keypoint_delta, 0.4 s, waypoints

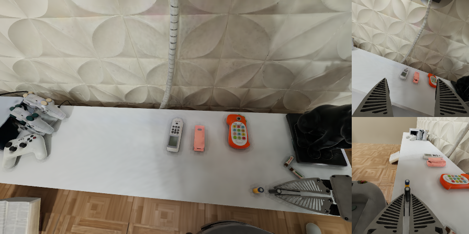R 262 524 28, -82 56 12, 13 -3 99, 12. L -50 337 -61, 7 39 92, 95 -30 5, 119. Camera 565, -7 87 48, 100 8 0

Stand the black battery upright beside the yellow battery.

R500502501499496503498498494
